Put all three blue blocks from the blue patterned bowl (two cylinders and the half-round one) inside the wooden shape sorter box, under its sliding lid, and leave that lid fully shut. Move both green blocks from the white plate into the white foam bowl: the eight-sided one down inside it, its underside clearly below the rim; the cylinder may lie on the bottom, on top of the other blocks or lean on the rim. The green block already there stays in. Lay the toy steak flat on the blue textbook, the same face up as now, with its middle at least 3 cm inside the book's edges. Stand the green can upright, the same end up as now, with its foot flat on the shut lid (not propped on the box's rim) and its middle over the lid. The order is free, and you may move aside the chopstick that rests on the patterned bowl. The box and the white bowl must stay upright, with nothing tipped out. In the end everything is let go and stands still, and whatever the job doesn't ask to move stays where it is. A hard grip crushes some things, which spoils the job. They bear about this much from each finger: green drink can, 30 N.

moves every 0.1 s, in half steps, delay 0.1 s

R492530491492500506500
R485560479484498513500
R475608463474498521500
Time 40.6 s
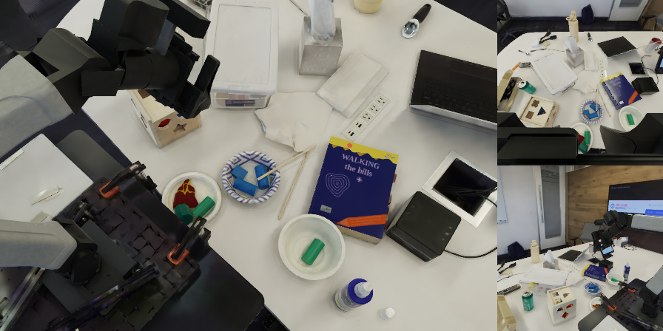C563 R472635353547568556576501436074

R467654450461496532500
R460680442454496535500
R465684441454496535500
R462686438453496538500
R464684437455498537500
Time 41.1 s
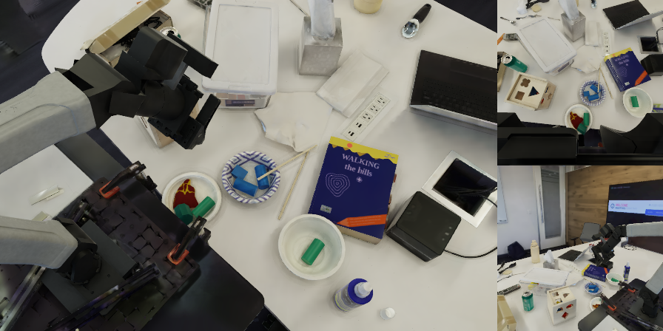C563 R467659346534584542577500436074

R463658442460498533500
R460634445463498530500
R473588460475498520500
R483554473484500513500
R489532480491500508500
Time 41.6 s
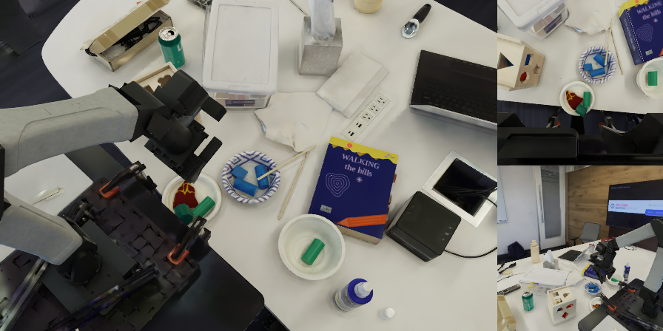C563 R461682338518596523578500437074

R489528480492500506500
R488528479491500508500
R487528477491500508500
R487526477491500508500
R489518483494500505500
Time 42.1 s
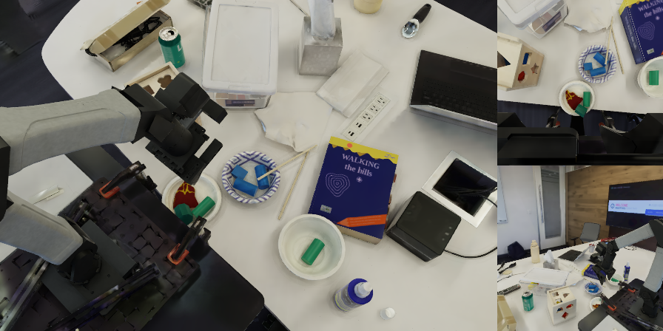C563 R461684337517596522577500437074

R495508491
hold
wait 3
R486482483497504503500
R474464465494506502500
R472468459477532498479
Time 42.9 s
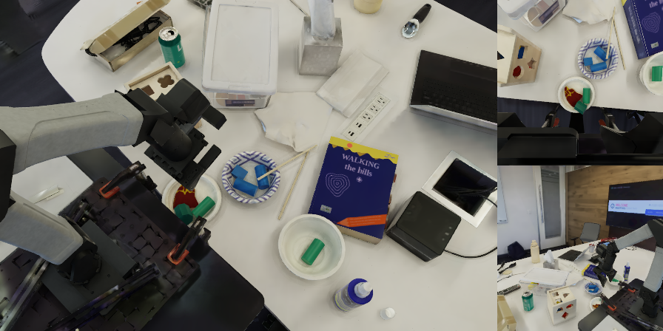C563 R460685335516597519578500437074

R475478456461556493479
R483508473442574495491
R491526495433582497510
R507556515440578500500
R512576521452570498500
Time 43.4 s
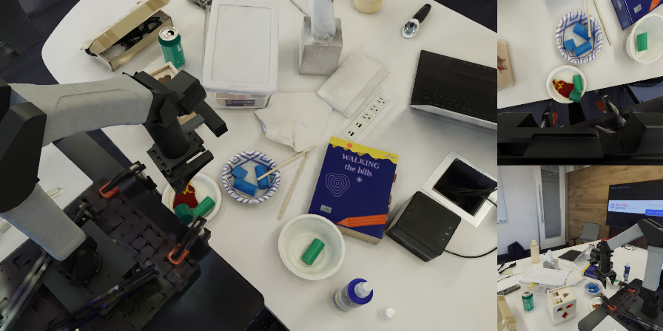C563 R457689332516598488556481419054

R510588515475542497500
R507594512492516494500
R496576498496504495500
R486566483493502498500
R491542486493502498500
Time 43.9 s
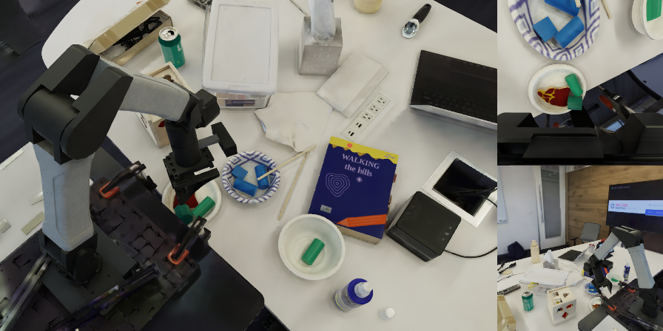C563 R456707332508595468542468415054

R499520496
R508506509502502493500
R509502511502502493500
R508502509502502493500
R505500506501502494500
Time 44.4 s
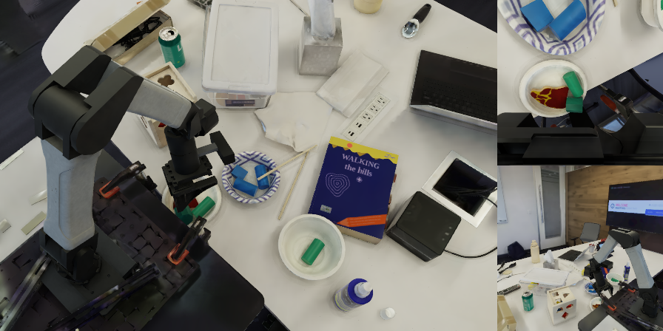C563 R455710330507594467542467415054

R505500506501502494500
R504500505
R502498506
R501498504
hold
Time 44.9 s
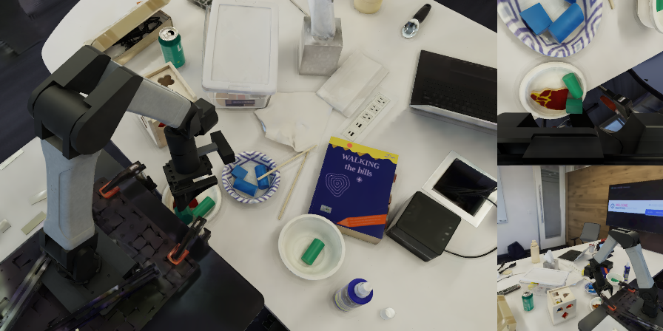C563 R455711330508594466540466415054

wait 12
R503510500
R504522499
R506534498
R505542493
R502546490496500501500
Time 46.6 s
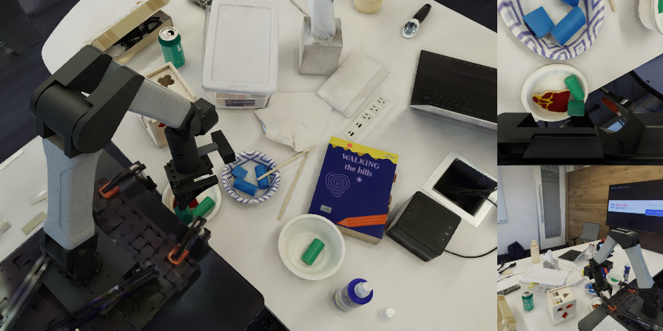C563 R456713331509594467540466415054

R501546489
R501534489
R503530487
R503528487
R501530486
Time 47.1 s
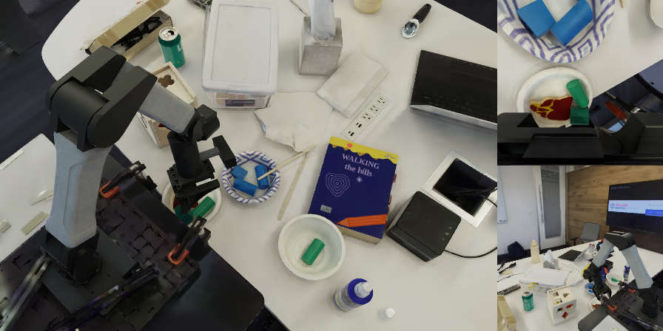C563 R456718332510594467540466415054

R499526483
R500524482
R500524482
R500526482494502502500
R499528480494500502500
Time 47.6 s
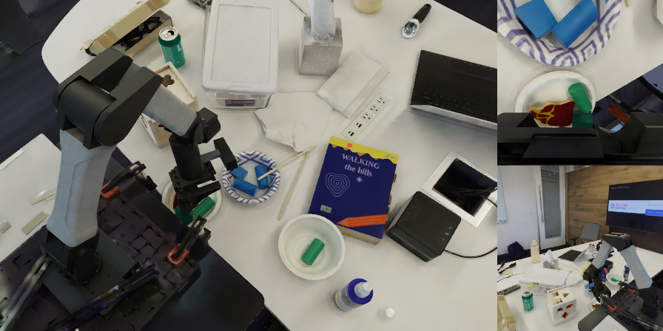C563 R457722332510594468540466415054

R499520480494500502500
R500514484
R500510484
R499510483
R499508483
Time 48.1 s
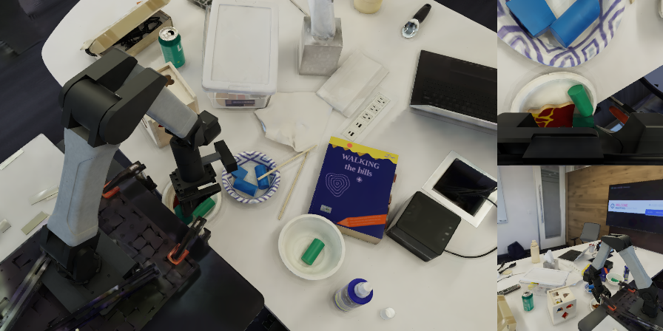C563 R457724331511594467540466415054

R499508483495500504500
R497508484495500504500
R497504487
R497502493
R496500495
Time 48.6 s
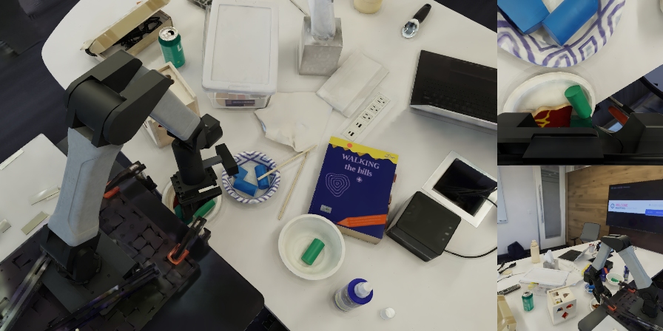C563 R457725330510593465539465415054

R496500495
R496500495
R496500495
R497500497
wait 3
R500500500500500500471
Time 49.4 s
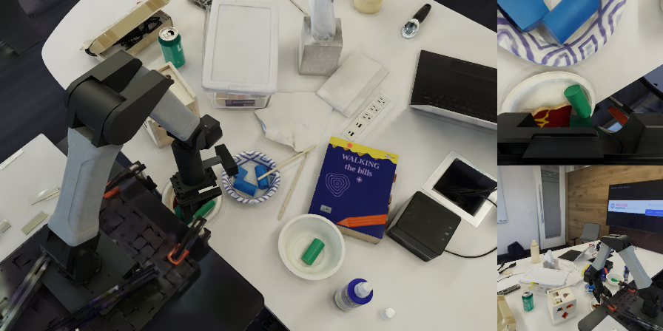C563 R457725329509593465540465415054

R500500500500500500471
R500500500500500500484
R500500500500500500490
R500500500500500500490
R500500500500500500490
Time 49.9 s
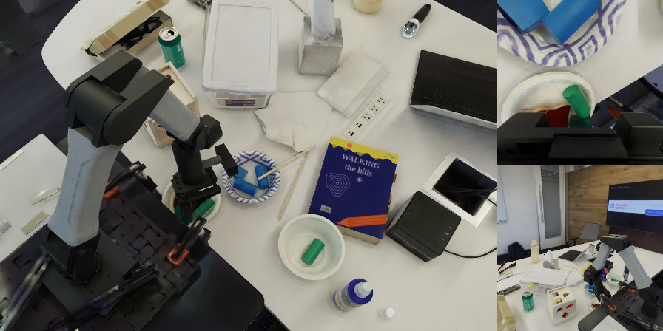C563 R457725329510593465540464415036

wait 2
R493474501497502503490
R486448501492502506490
R484408513492502506490
R489370527494502508490
R549374535512516498490
R600396527525530490490
R624430497528548487490
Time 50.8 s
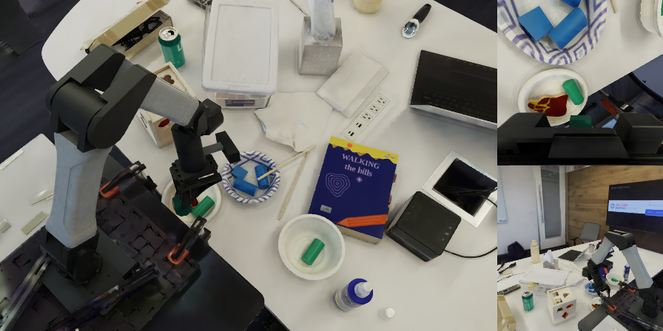C563 R460712332509593465538464415036

R629450475530558489490
R619458472530560486490
R618462484533560481490
R623464490534564475490
R632468491533568471490
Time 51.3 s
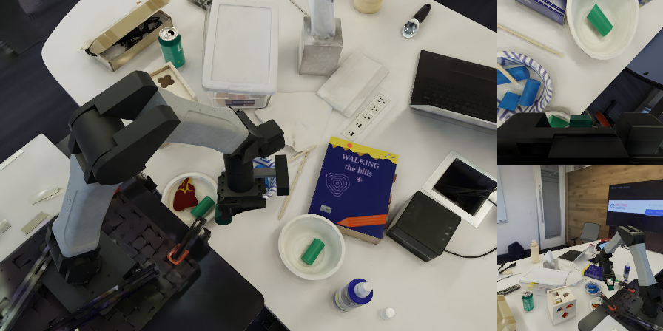C563 R485707322506596474498474403036

R642474490531568465490
R644484486528568464490
R638500483523564468490
R634508478520560474490
R625516483517548476490
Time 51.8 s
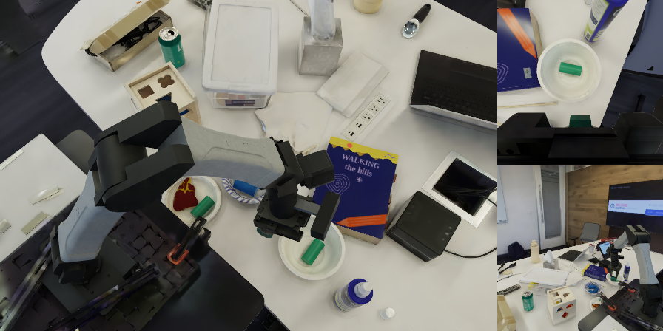C563 R510705313516597480454490412036

R619518488514538476490
R581532501513522484490
R547544511509512492490
R524532517507506497490
R518514519507504497490
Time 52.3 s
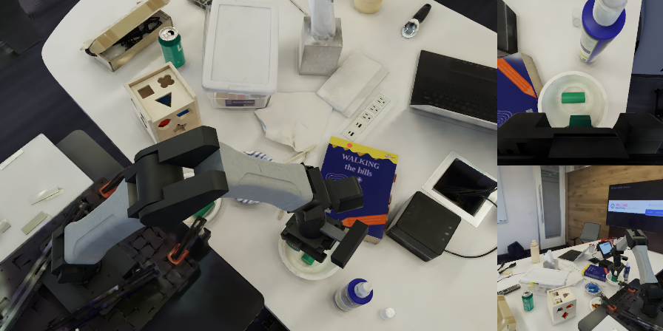C563 R524713308520596480439496421036

R524494519509504492490
R526484520508504491490
R525486521508504491490
R524486519509504492490
R520486518508502494490
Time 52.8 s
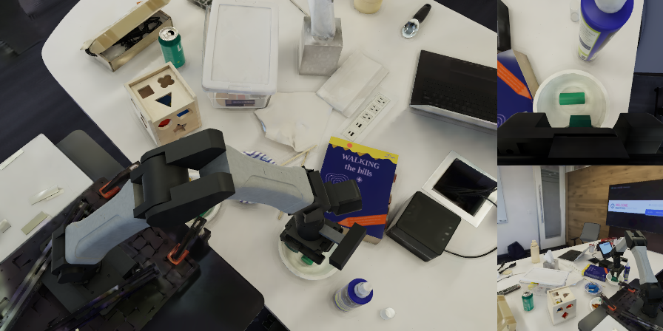C563 R524715308520596480438496422036

R514490514506500495490
R506494511
R499498506
hold
hold
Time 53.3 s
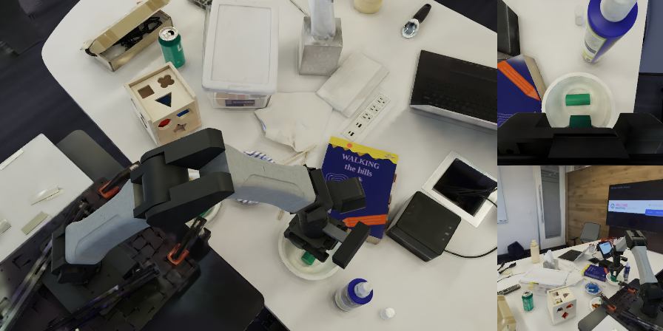C563 R526714309522596482437500422036

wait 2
R504516502
R508534506500500497490
R503550507
R495564507498500501490
R488554504
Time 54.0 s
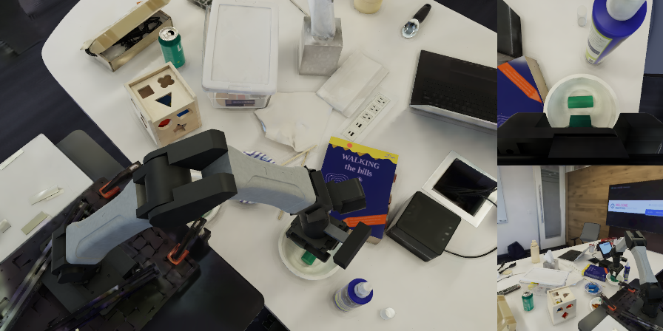C563 R528716310524595483437502423036

R484540503498500507490
R486526501
R489520499
R489520499498500504516
R489520499498500504516
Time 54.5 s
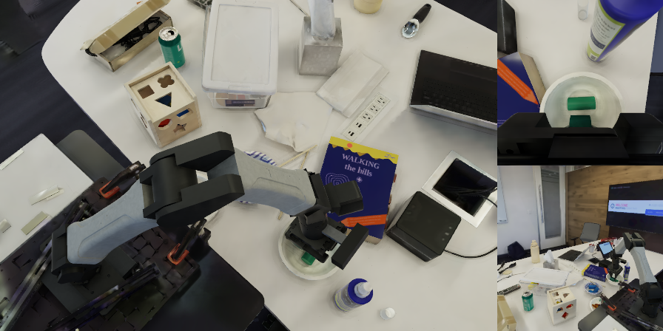C563 R528720311524596483437502423037

R489518499498500504513
R489512499
R492508499
R494504499
R494504499
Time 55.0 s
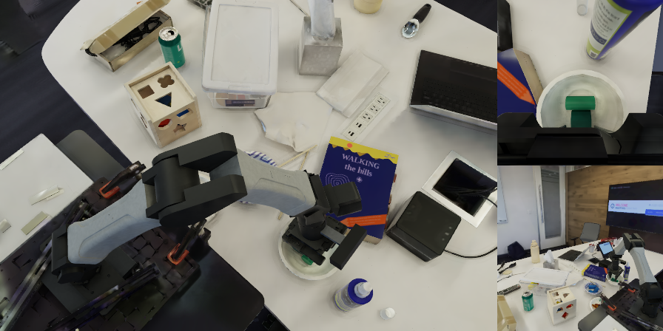C563 R527722311522596483437501423051

R488480494
R482456494497500505500
R472424494494506502500
R469388494491510495500
R436380511483514485500
R408390523474516477500
R371428535466516481522
